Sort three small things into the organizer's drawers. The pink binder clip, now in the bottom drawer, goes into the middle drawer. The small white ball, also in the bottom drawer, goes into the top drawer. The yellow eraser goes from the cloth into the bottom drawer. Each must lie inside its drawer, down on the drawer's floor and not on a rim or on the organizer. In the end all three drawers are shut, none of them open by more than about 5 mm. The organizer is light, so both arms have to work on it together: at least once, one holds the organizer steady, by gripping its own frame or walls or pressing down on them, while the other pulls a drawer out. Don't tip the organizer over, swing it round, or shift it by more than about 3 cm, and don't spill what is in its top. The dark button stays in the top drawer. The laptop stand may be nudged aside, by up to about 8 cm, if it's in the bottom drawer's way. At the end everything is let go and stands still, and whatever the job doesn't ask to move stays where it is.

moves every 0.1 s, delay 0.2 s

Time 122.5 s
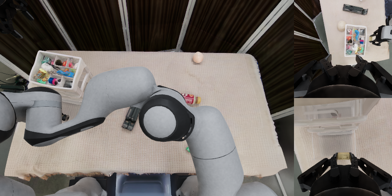C569 R395689300503599516597501475040e510602277 L383620366515599497481500402085e417558257

R483515498
R484509493
R484503491
R485497491
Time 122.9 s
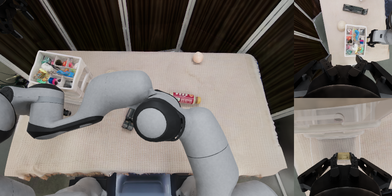C569 R394696304504599515597500475040e507607277 L383620366515599497481500402085e417558257

R487494492
R488492493
R488492493
R488492493
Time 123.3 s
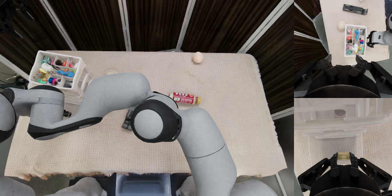C569 R393697304504599515597499475040e506609276 L383620366515599497481500402085e417558257

R488493492
R490494492
R493495493
R497497496
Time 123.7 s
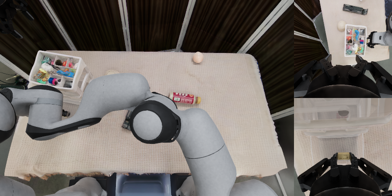C569 R391696303503599515597500476040e505609275 L383620366515599497481500402085e417558257

R500499498
R503500499
R503501499
R502500498
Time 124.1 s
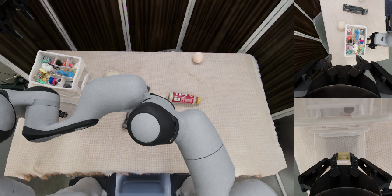C569 R390695303503599515597500477040e504609275 L383620366515599497481500402085e417558257

R502500498
R502499499
hold
hold
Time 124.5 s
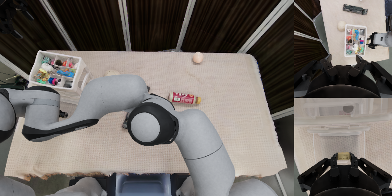C569 R390696302503599514597500477040e504609275 L383620366515599497481500402085e417558257

hold
hold
hold
hold
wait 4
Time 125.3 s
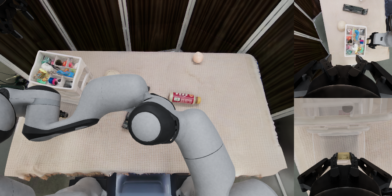C569 R390696302503599514597500477040e504609275 L383620366515599497481500402085e417558257

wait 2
R499502500
R499504501
R499511501
R500517502
R500522503502500501490
R499526503
R496524504
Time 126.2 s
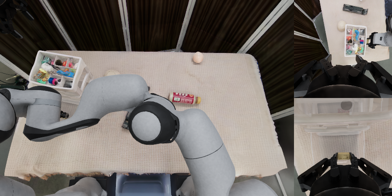C569 R391698302505599513597499477040e504610275 L383620366515599497481500402085e417558257

R495521505502501502490
R494516505502501502490
R493512506503501502490
R492508506503501503516
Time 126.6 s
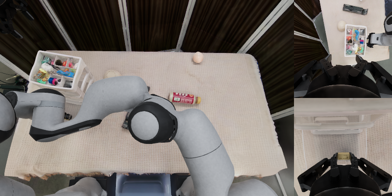C569 R392704301505599512597498478040e504612276 L383620366515599497481500402085e417558257

R492506507503501503516
R492505506503501502516
R493505506503501502510
R493505506503501502500
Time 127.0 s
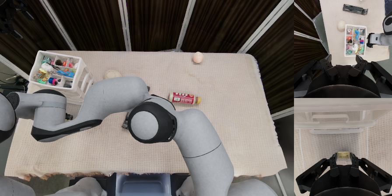C569 R392704301505599512597498478055e504613276 L383620366515599497481500402085e417558257

R494505505503501502500
R495504503
R496502502
R497500501
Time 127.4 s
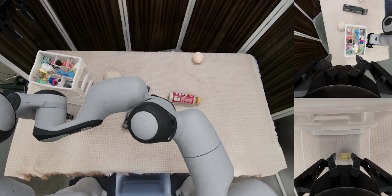C569 R391706303503599514598500478056e504613276 L383620366515599497481500402085e417558257

R498499500
hold
hold
hold
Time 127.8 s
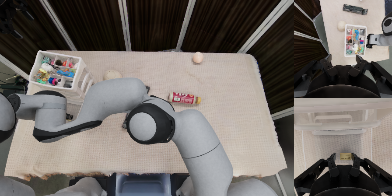C569 R390706303503599515597501477056e503614275 L383620366515599497481500402085e417558257

hold
R501499500
hold
R501496500
R501493500
R501483500
R501473500
R502463496502500499500
R504457491505499497500
R506459479512498495500
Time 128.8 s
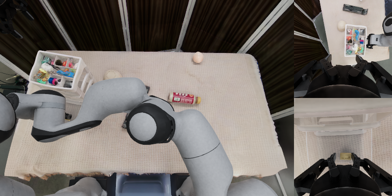C569 R389702303501599516597503477056e503612275 L383620366515599497481500402085e417558257

R508463467518497493500
R509475456520497492500
R510484452520497492500
R512499460516499493500
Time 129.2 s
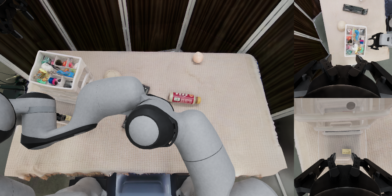C569 R387692296503596527598503479056e501606271 L383620366515599497481500402085e417558257

R513510471513500495500
R514519487509500496500
R514524497507500497500
R513518503505500497500
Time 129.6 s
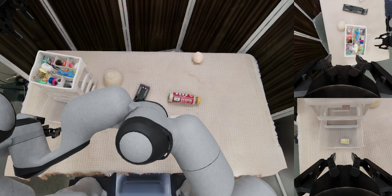C569 R386694283506592539598501481056e497602266 L383620366515599497481500402085e417558257

R510512503503500498500
R507506501
R505502499
R504501499
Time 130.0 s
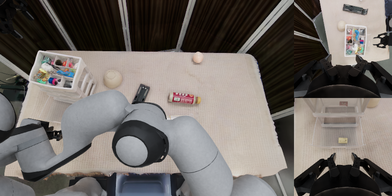C569 R388699284508590543598500480056e496603265 L383620366515599497481500402085e417558257

R504501498
R504501499
R504501499
R504500500
R504499500
R503499501
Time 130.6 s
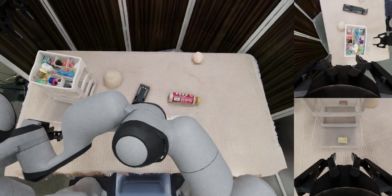C569 R388700283509590543598500481056e496603266 L383620366515599497481500402085e417558257

R503498502
R502498502
R501497501
R501497500
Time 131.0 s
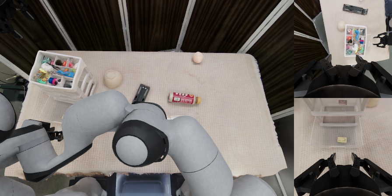C569 R389700283509590543598500481056e496603266 L383620366515599497481500402085e417558257

R500497499
R500498499
hold
hold
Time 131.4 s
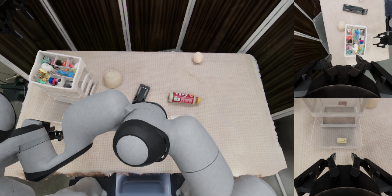C569 R389699283509590543598500481056e497603266 L383620366515599497481500402085e417558257

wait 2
R500502501502500500495
R500504503505500499495
R501506510510500498489
R501508517514500497492
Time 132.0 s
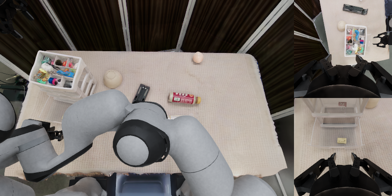C569 R389699284509589544598500481051e496603266 L383620366515599497481500402085e417558257

R503506526512501497493
R504503533509501497500
R505499540506501498500
R505497546504501499500
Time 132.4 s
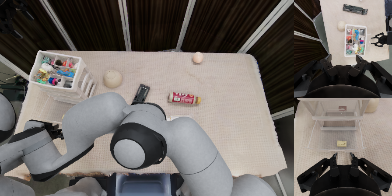C569 R391702289510585552598500481042e496603265 L383620366515599497481500402085e417558257

R506497548
R505498548
R503500547
R502500545500497498500
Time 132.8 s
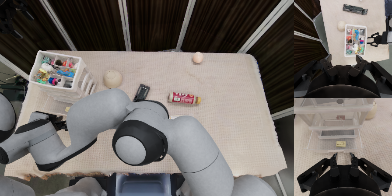C569 R394702301511583555598501478041e498604267 L383620366515599497481500402085e417558257

R500501539500497498500
R499502534500497499500
R497503527500497499500
R496504523499497499500
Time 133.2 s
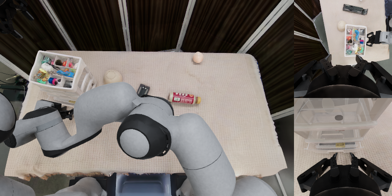C569 R397701313512582556598501478041e500604270 L383620366515599497481500402085e417558257

R495505519499497499500
R494505516499497499500
R494506514499497499500
R494507513499497499500
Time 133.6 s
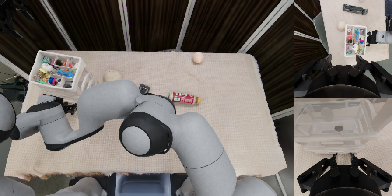C569 R398700318512582556598501478041e501604271 L383620366515599497481500402085e417558257

R493507511499497499500
R493507511499497499500
R492507506
R491507500
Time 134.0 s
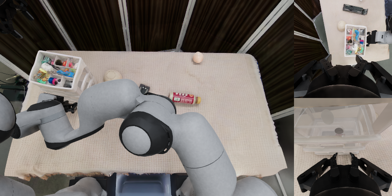C569 R398700319512582556598501479041e501604271 L383620366515599497481500402085e417558257

R487502491498498500509
R483496482497498500509
R477484475494498500527
R473472472492499500521
R476469475491499499530
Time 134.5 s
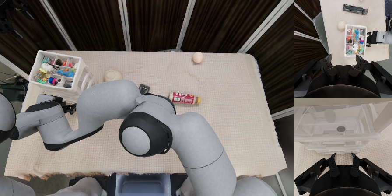C569 R395698315510583555598502480053e501604270 L383620366515599497481500402085e417558257

R479468480491499498521
R487479488493499497512
R493489494495500497500
R498498497496500496500
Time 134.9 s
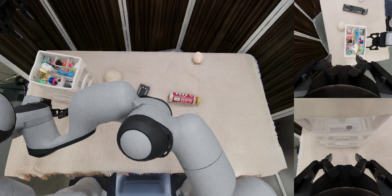C569 R388688308507586550598503481084e499602268 L383620366515599497481500402085e417558257

R500503498496500496500
R500503498497499496500
R499503498497499496500
R499503498497499496500
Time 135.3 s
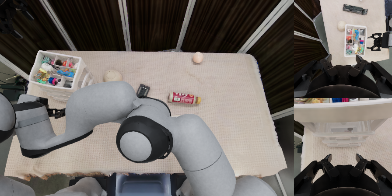C569 R388687308507587549598503480084e499602268 L383620366515599497481500402085e417558257

R498503499497499497500
R497504499
R498504500
R499504500
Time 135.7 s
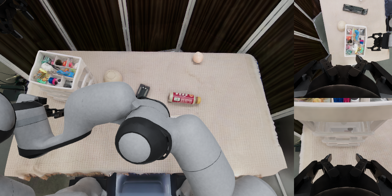C569 R388687308509588547598500481084e498603267 L383620366515599497481500402085e417558257

R500502501
hold
hold
R500498500
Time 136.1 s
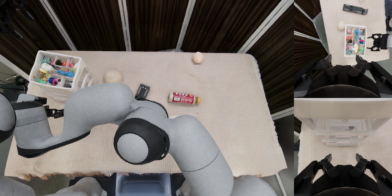C569 R387689308510588546598499481084e497604267 L383620366515599497481500402085e417558257

R500498499
hold
hold
hold
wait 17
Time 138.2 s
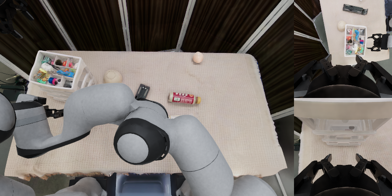C569 R387688307510588547598499481084e497604267 L383620366515599497481500402085e417558257

hold
hold
hold
hold
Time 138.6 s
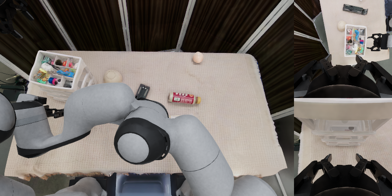C569 R388688308510588547598499481084e497604267 L383620366515599497481500402085e417558257

hold
hold
hold
hold
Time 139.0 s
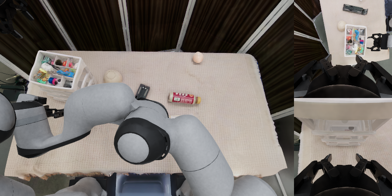C569 R388688308510588547598499481084e497604267 L383620366515599497481500402085e417558257

done
